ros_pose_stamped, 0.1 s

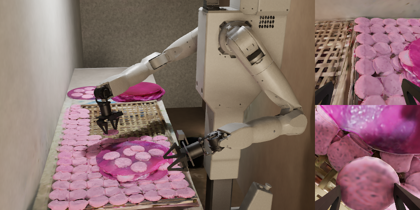R 597 -65 90, -19 15 -97, 70 71 -3, 67. L 361 474 179, 92 4 -38, 4 -100 0, 89. Camera 547 1796 909, -10 -93 -34, -99 11 0
right_pose: {position: {x: 0.5973, y: -0.0651, z: 0.0903}, orientation: {x: -0.377, y: -0.918, z: -0.034, w: 0.118}}
right_gripper: {position: 0.0671}
left_pose: {position: {x: 0.3611, y: 0.4741, z: 0.1786}, orientation: {x: -0.831, y: -0.016, z: -0.556, w: 0.012}}
left_gripper: {position: 0.0892}

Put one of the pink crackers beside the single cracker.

right_pose: {position: {x: 0.6050, y: -0.0993, z: 0.0825}, orientation: {x: -0.337, y: -0.935, z: -0.028, w: 0.109}}
right_gripper: {position: 0.0653}
left_pose: {position: {x: 0.3610, y: 0.4742, z: 0.1786}, orientation: {x: -0.831, y: -0.016, z: -0.556, w: 0.012}}
